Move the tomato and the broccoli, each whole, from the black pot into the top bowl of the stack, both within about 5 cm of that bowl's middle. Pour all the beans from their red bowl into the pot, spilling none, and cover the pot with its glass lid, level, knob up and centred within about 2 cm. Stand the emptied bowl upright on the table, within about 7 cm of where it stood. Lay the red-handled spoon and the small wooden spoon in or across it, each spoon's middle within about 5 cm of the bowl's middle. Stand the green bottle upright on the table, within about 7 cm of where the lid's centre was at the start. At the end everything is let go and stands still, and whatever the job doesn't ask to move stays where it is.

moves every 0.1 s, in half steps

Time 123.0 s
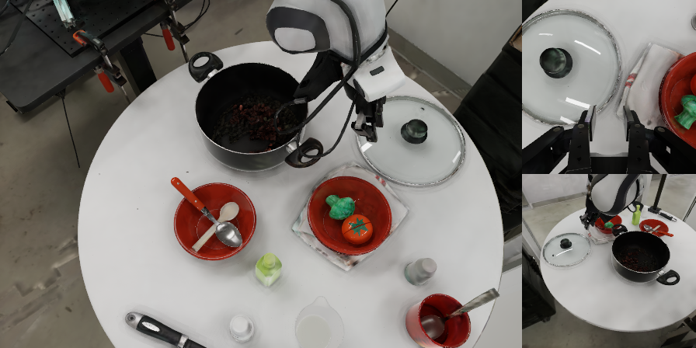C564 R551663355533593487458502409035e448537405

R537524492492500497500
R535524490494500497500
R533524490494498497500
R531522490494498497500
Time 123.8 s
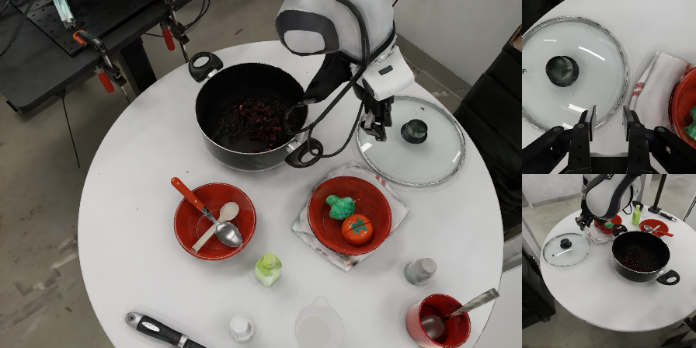C564 R556664356535593486459502409035e450540406

R513516486
R513516486
R511516489
R509512493
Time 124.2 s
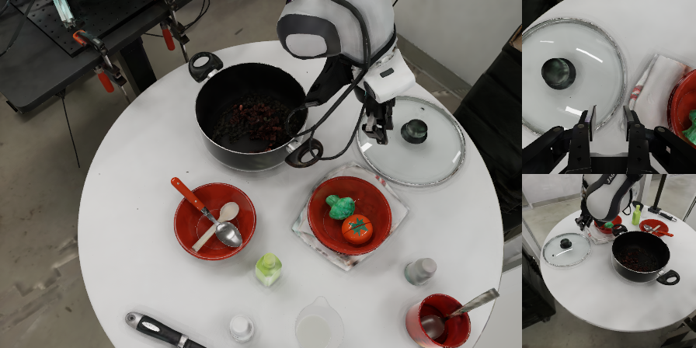C564 R557666354535592484458500409035e451542407

R508506497
R504502498
hold
R498496498
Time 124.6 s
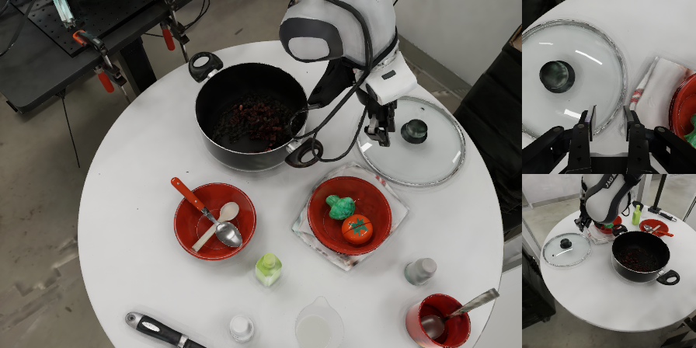C564 R558667354536592483458500409035e451544407

R496496500
R496498502
R494498503
R494498503
R494498503
R494498503
R494498503
R494498503
R494498503
R494498503
R496498502
R496498502
R496496500
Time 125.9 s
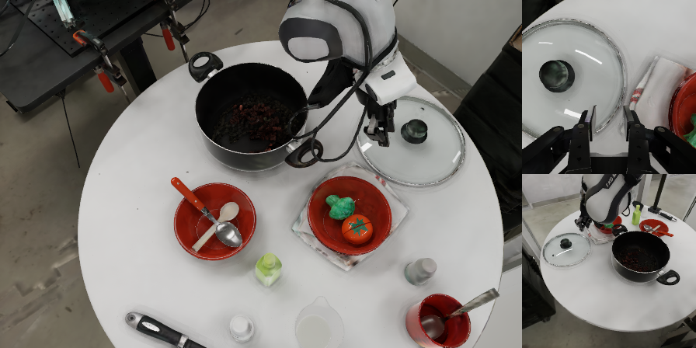C564 R557667354536592484458500409035e451544407

R498496500
hold
hold
hold
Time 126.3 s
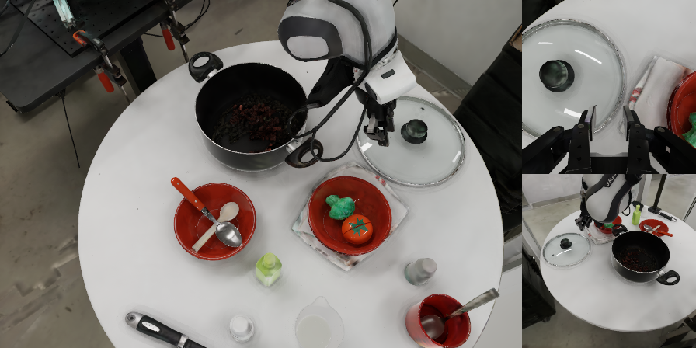C564 R557666354536592483458500409035e451543407

hold
hold
R518500512500500500540
R533500524500500500540
R557500540500500500536
